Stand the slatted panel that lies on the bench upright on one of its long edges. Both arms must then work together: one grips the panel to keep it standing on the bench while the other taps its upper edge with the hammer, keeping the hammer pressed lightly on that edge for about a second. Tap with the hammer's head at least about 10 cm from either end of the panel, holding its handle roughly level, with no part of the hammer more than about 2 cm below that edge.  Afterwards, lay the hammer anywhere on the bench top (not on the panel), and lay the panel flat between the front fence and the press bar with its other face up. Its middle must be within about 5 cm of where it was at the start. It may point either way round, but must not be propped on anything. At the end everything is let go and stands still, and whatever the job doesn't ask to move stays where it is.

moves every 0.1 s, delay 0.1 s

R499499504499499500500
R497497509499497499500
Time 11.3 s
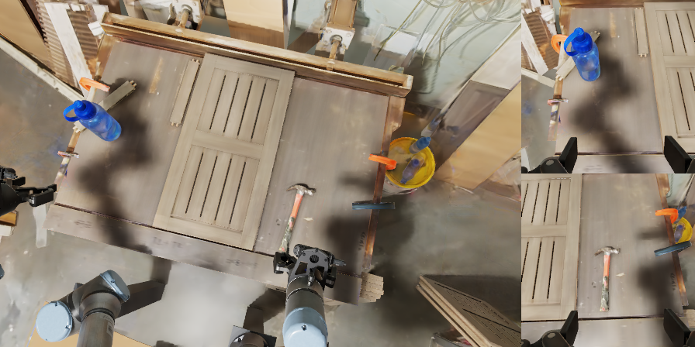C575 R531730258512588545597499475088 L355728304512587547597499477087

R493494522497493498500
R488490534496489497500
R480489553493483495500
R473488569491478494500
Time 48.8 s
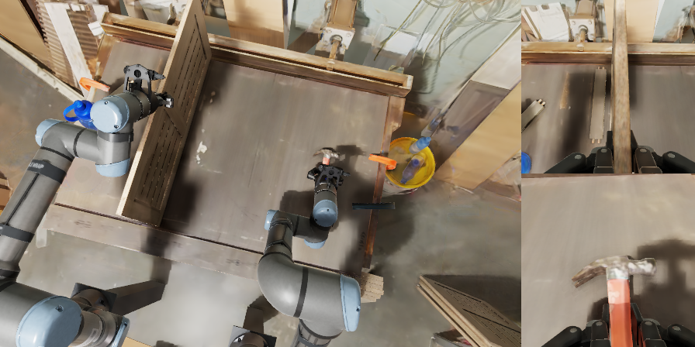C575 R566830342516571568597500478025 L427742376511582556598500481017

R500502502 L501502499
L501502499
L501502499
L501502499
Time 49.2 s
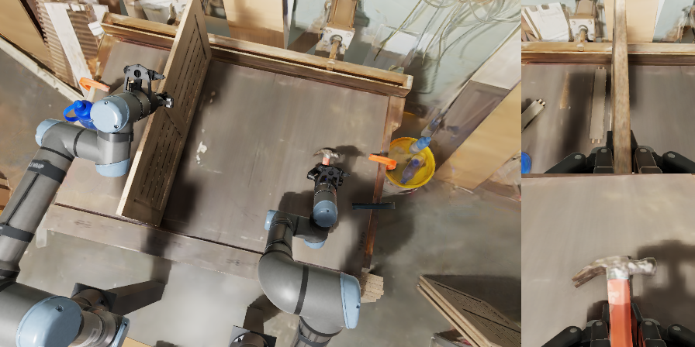C575 R566830343516571569597500478025 L427742376511582556598500481017

L501502499
L501502499
L501502499
L501502499
L501502499
L501502499
L501502499
L501502499
L501502499
L501502499
R499500501499500500515 L503501499
R499500501499500500515 L505500498500500501490
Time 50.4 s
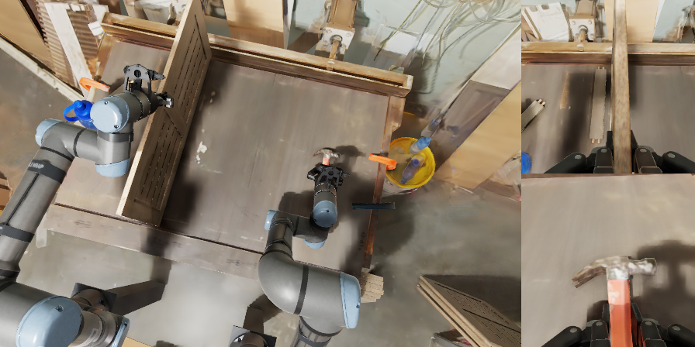C575 R566830343516570569597500478025 L427742376511582556598500481017

R499500501499500500531 L512500497500500503490
R499500501499500500531 L519500495501500506490
R499491499500500500528 L528499493501500509490
R498483498501500500516 L536499491502500511490
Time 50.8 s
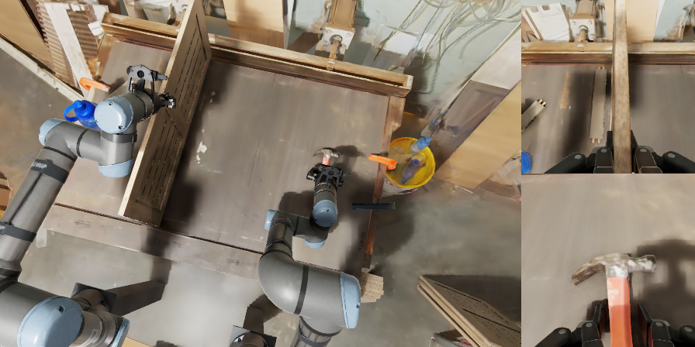C575 R566831342516572568597500477052 L430742375508582557598503481017

R497461493 L546499489503501514490
R495441489 L554499487504501516490
R500422476 L563503485504502518490
R504409464501501500500 L568505484505502520490
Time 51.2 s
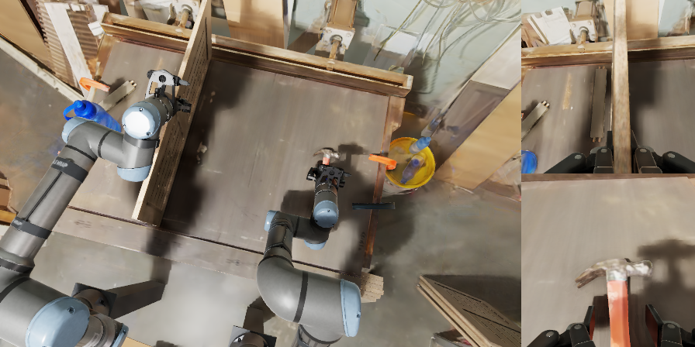C575 R566822340516571568597500477056 L441743373498581558597516480017

R517410446501503500500 L572510483505503521490
R528414431501505499500 L573513483506503522490
R538422420501507499500 L573517483506502522490
R544429413500508499500 L572520483507502523490
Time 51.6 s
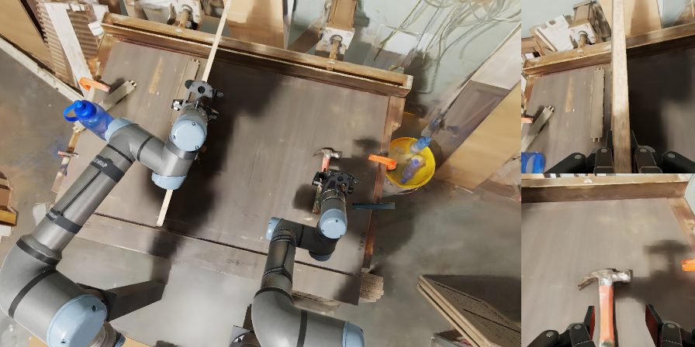C575 R571801327518571568597500475056 L457747369485578561592534479017

R547433410500508500500 L570525483507501523490
R548436409500508500500 L569529483507501523490
R545441414501508500500 L567535483506501523490
R541446420501508500500 L565539484506501522490
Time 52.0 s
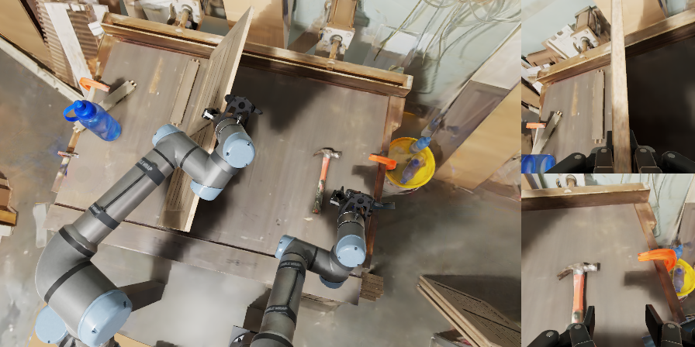C575 R582786306523571566595500468056 L474754365471571565583552481017

R535454432501506500500 L563544484506501522490
R530460442501505500500 L561548485506501522490
R522469456501504500500 L558552485506500519514
R516476467501503500500 L557556486505500516506
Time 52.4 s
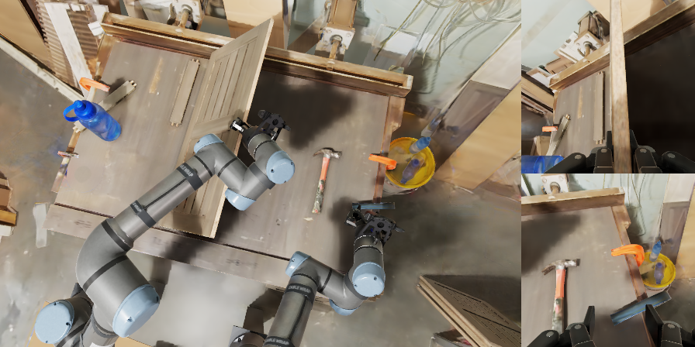C575 R591776290526571565593500463056 L488765362459561568572567483017

R510484479 L553561487503500511522
R506489488 L551565488502500507522
R503493494 L543571490501500503534
R501495497 L536574492501500502526
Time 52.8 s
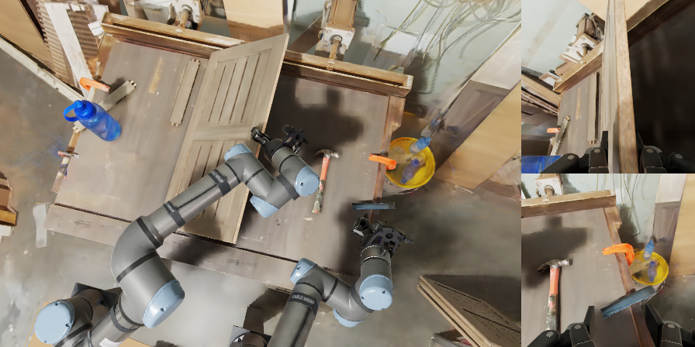C575 R593773285527571565592501461056 L501781359453556569565574484031

R500496499 L527578494501500500527
R500496500 L520580496501500500520
R500497500 L514577497501500499512
R500498500 L510573498501500499506
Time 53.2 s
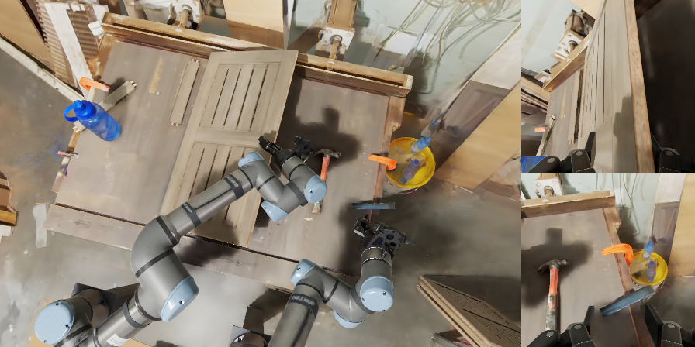C575 R593772285527571565592501461056 L507800358453555569565575485056

L507566498
L505559498
L504548499
L504540499
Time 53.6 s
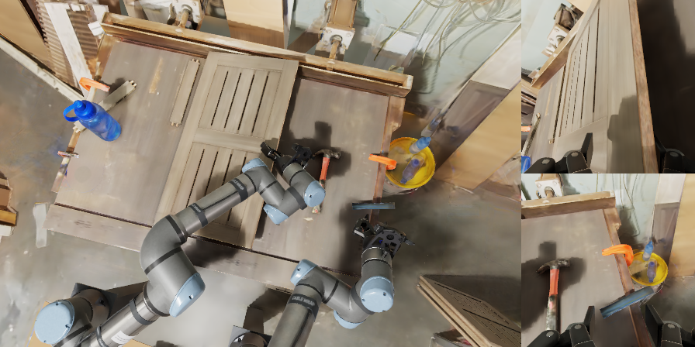C575 R593772285527571565592501461056 L508816358453555569565574485059

L503530499
L503521499
L503513499
L502506499
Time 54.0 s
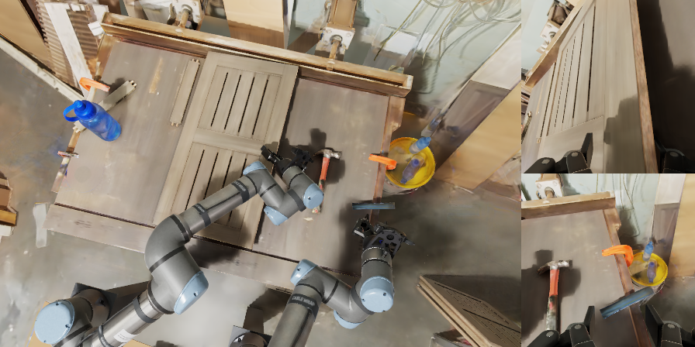C575 R593772285527571565592501461056 L508824358453555569565575485059

L502502499
L502499499
L502499499
L502499499
L502499500
hold
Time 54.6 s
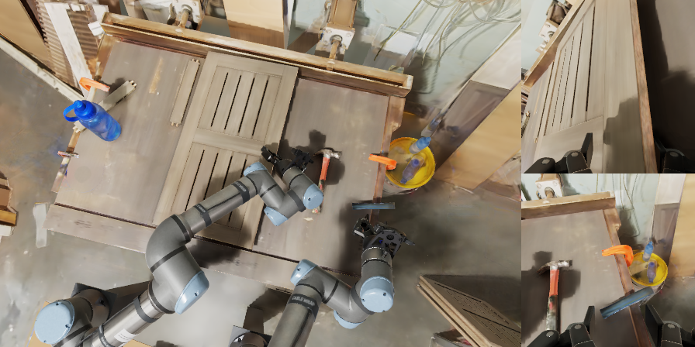C575 R593772285527571565592501461056 L509824357453555569565574485059

hold
hold
hold
hold
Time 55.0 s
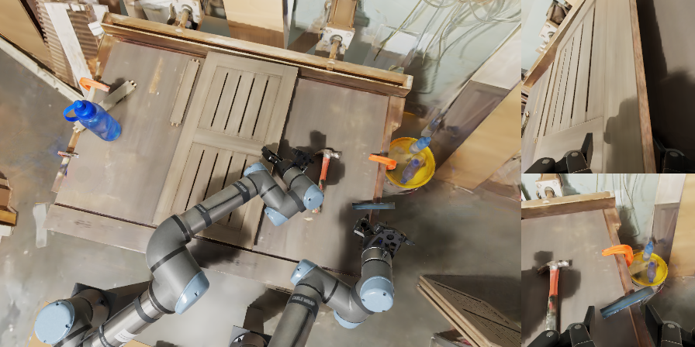C575 R593772285527571565592501461056 L509824357454555569565574485059

L503500499
L506500498
L513499497
L520498495
L524495494
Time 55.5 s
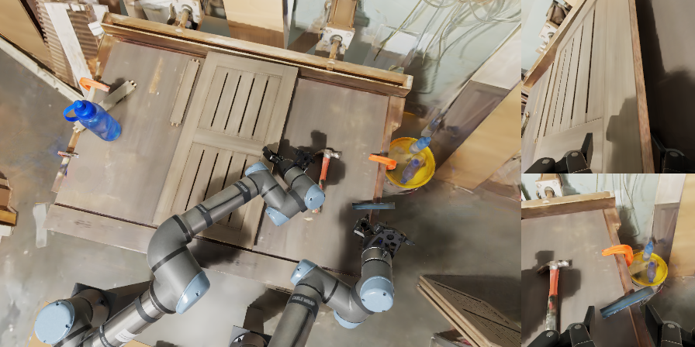C575 R593772285527571565592501461056 L511824357454555569565574485059

L526491493
L520486492
L514484490
L501474485
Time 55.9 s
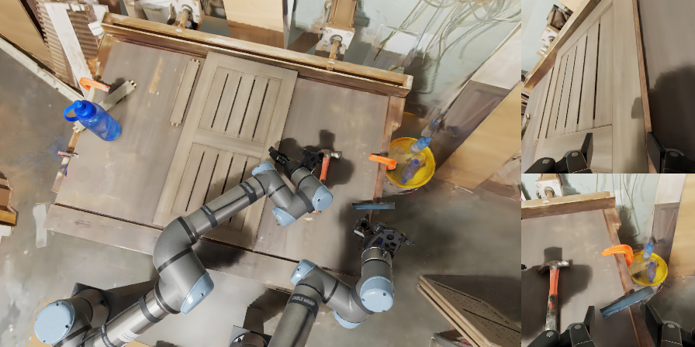C575 R593772285527571565592501461056 L517821356454555570566574485059

L492464480
L480453475
L471447471
L466447470
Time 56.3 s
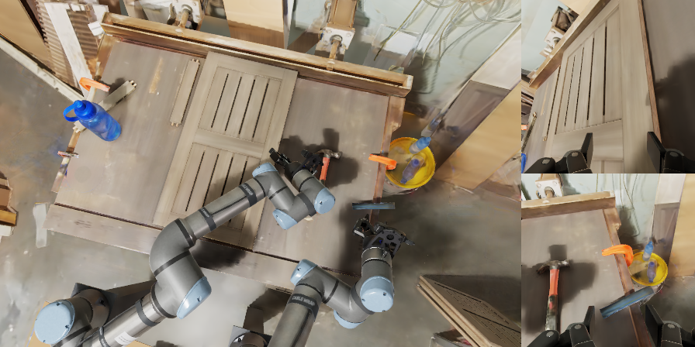C575 R593772285527571565592501461056 L515812351453555569565574485059

L464449470
L467455473
L470461476
L477471482
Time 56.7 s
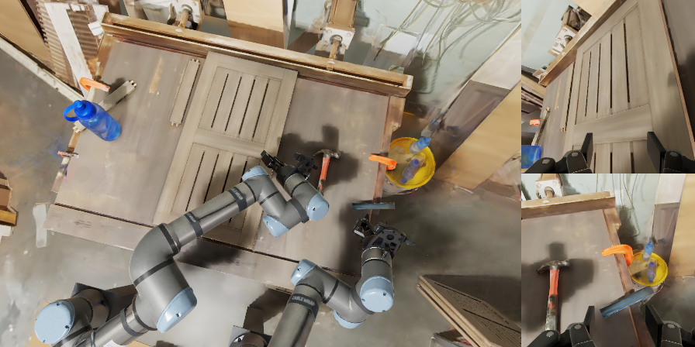C575 R593772285527571565592501461056 L507800345453555569565574485059

L483479486
L489487491
L493493494
L496496496
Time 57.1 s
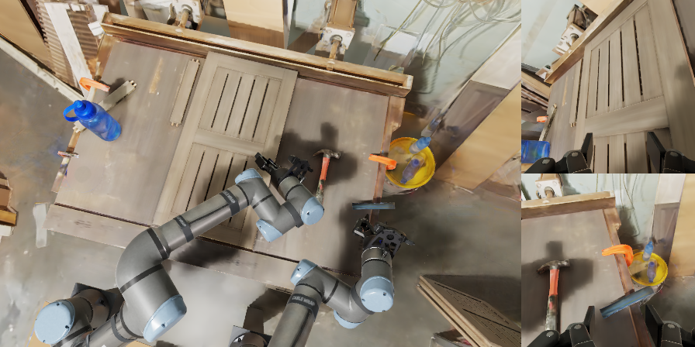C575 R593772285527571565592501461056 L503795342453555569565574485059

L498499497
L499500498
hold
hold
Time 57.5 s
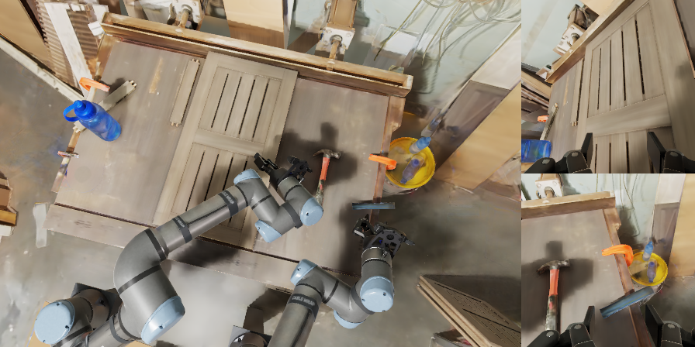C575 R593772285527571565592501461056 L502794341453555569565574485059

hold
hold
hold
hold
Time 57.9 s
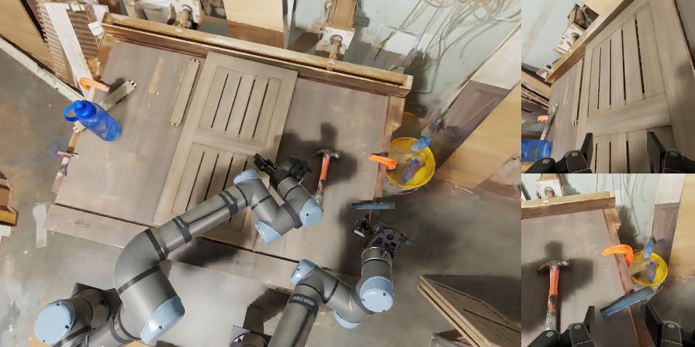C575 R593772285527571565592501461056 L502794341453555569565574485059

hold
hold
hold
hold
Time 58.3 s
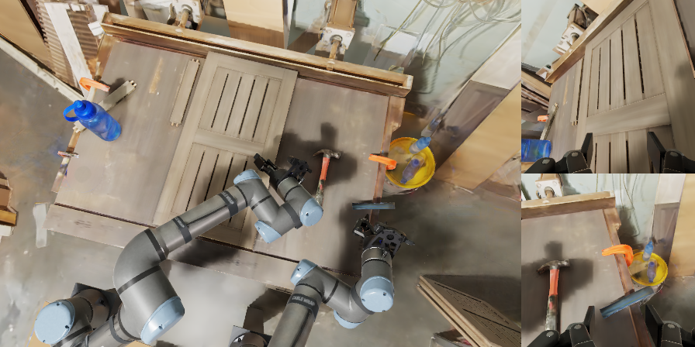C575 R593772285527571565592501461056 L502794341453555569565574485059

hold
hold
hold
hold
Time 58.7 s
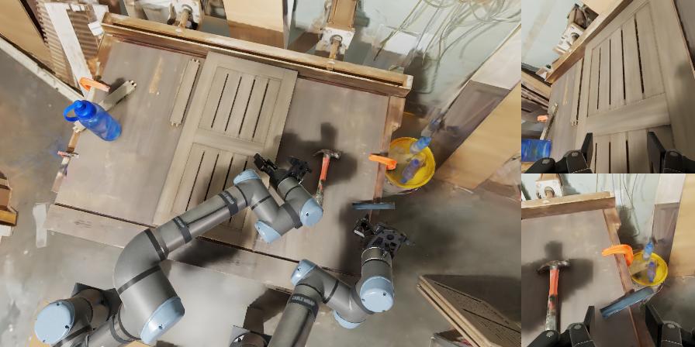C575 R593772285527571565592501461056 L502794341453555569565574485059

done
